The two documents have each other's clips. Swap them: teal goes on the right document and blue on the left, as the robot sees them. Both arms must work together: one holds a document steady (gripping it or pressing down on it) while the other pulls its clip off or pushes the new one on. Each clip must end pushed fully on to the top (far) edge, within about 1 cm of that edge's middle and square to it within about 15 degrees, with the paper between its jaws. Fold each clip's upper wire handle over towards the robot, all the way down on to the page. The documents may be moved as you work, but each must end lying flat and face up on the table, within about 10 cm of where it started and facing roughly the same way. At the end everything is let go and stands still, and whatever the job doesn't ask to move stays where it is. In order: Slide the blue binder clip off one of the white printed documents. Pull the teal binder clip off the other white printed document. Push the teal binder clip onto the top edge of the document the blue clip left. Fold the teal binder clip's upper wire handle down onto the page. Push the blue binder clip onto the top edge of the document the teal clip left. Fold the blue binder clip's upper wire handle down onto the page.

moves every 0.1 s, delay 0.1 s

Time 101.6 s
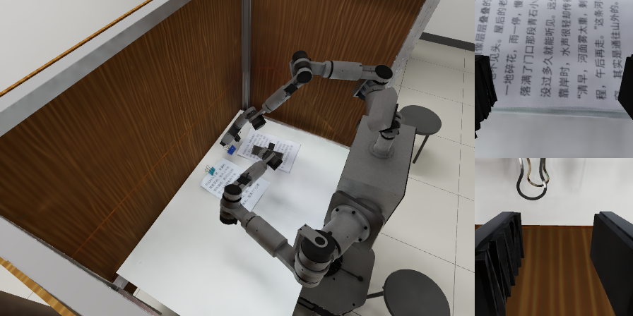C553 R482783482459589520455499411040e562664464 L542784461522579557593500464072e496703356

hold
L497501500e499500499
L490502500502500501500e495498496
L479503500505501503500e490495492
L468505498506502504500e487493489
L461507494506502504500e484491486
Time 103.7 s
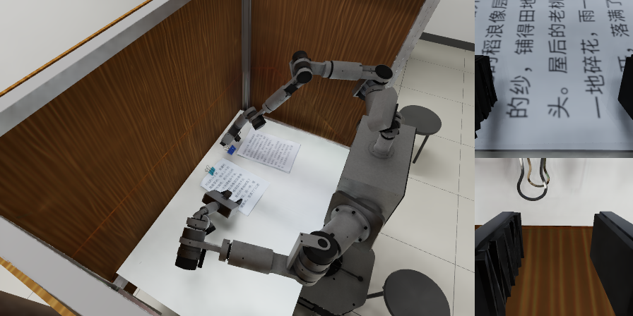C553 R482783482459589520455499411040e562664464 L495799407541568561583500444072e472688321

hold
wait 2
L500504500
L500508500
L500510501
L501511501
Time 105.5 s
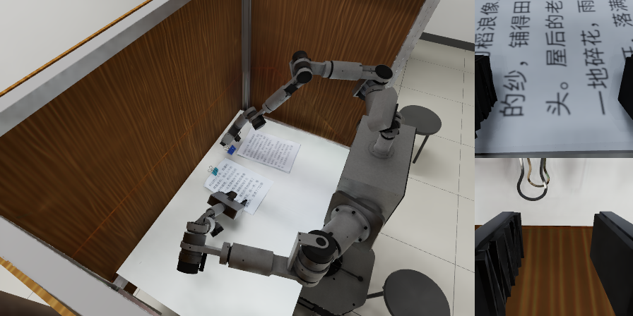C553 R482783482459589520455499411040e562664464 L502801408540567563584501445072e471692319

L512501498
L511501498
L509501498
L508501498
L508501498
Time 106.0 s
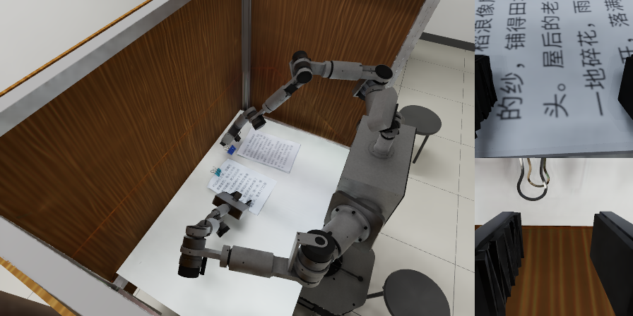C553 R482783482459589520455499411040e562664464 L507801407540567562584501445072e471693317

L508501498
L507501498
L506501498
L505501498
L504501498
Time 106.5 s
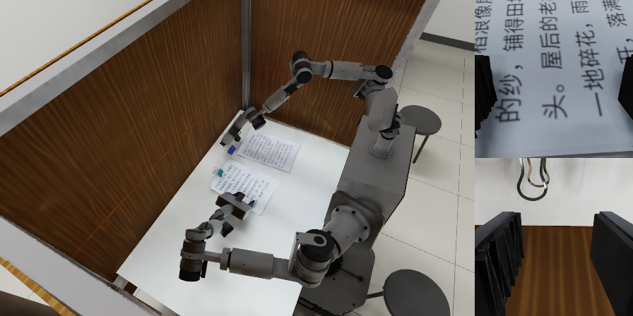C553 R482783482459589520455499411040e562664464 L510801407540567562584501445072e471695315

L504501499
L504501499
L504501499
L504501499
L503501499
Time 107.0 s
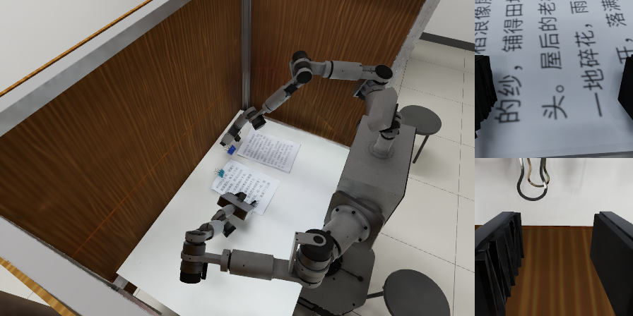C553 R482783482459589520455499411040e562664464 L512801407540567562584501445072e471696314

L503501498
L503501498
L503501499
L503501499
L503501499
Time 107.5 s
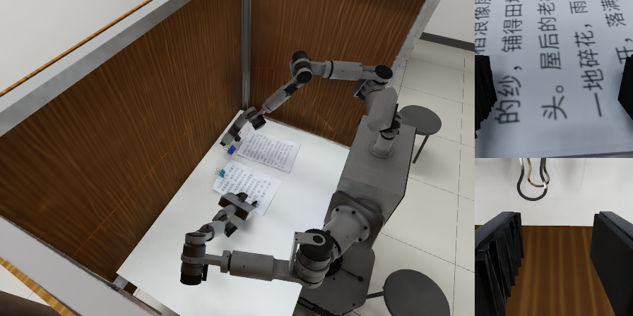C553 R482783482459589520455499411040e562664464 L513801406540567562584501445072e471697313

L503501499
L503501499
L503501498
L503501498
L502501499
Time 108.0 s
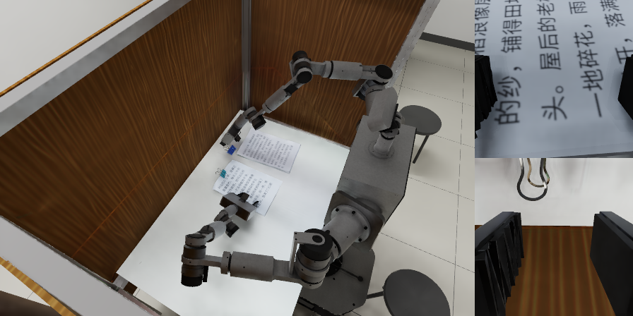C553 R482783482459589520455499411040e562664464 L514801406540567562583501445072e471697313

hold
hold
hold
hold
L500500500
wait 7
L503500499
L505500498
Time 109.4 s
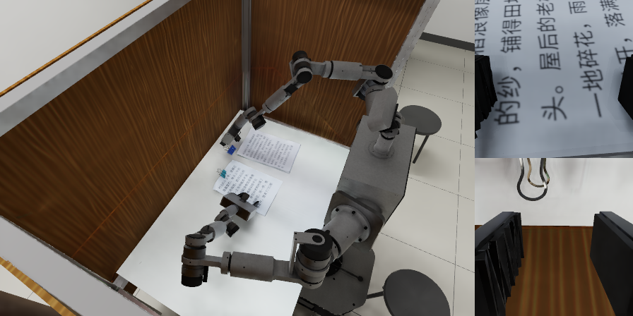C553 R482783482459589520455499411040e562664464 L515801406540567562583501445072e471698312

L506500498
L505501498
L505501499
L504500499
L503500499
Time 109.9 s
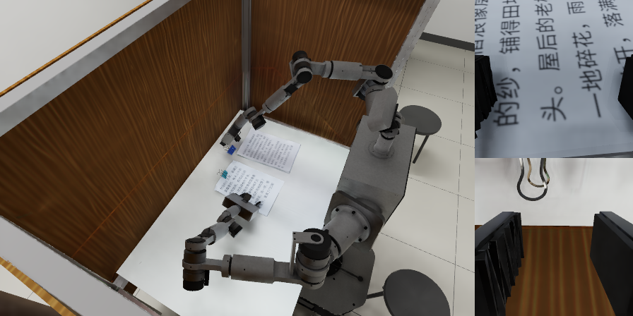C553 R482783482459589520455499411040e562664464 L517801406541567562583501445072e471700310

L503501498
L503500498
L503500499
L503501499
L503500499
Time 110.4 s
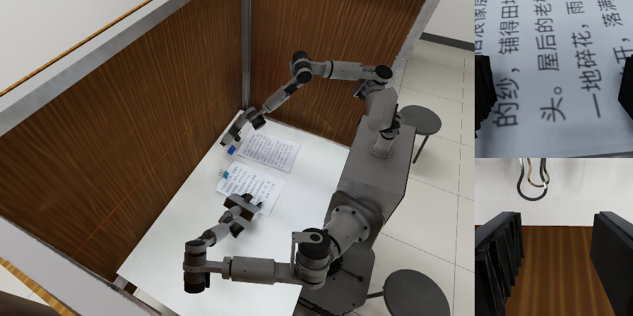C553 R482783482459589520455499411040e562664464 L519801405540567562583501445072e471701309

L503500499
L503501499
L502501499
L502500499
L503500499
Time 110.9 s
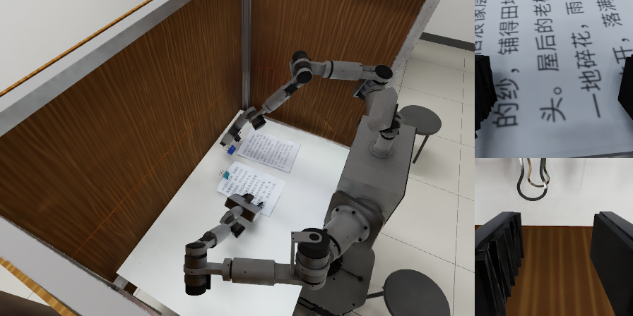C553 R482783482459589520455499411040e562664464 L520801405541567562583501445072e471702308

L503501499
L503501499
L503500499
L502500499
hold
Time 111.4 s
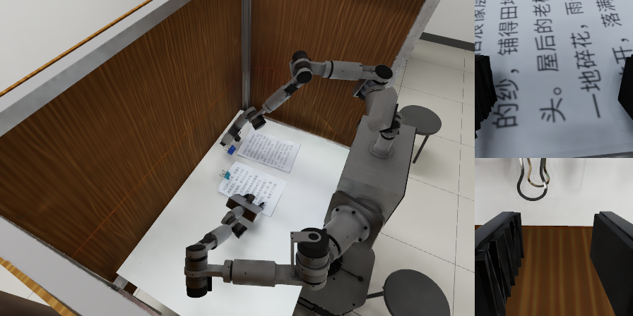C553 R482783482459589520455499411040e562664464 L521801404541567562583501445072e471704307

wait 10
R500500499e500500498
R501501497501500500500e500501497
R502502493502499500500e500502496
R503504490503499499500e500503495
R504505487503499499500e500504494
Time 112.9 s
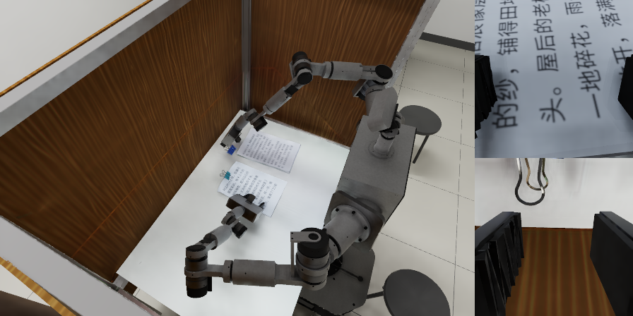C553 R483784480460589522456502410040e562664462 L521801404541567562583501445072e471704307

R504506484503499500500e501504492
R504505482503499501500e501504491
R503505479503498501500e501504490
R502504476503497502500e501505490
R501504473503497503500e501505490
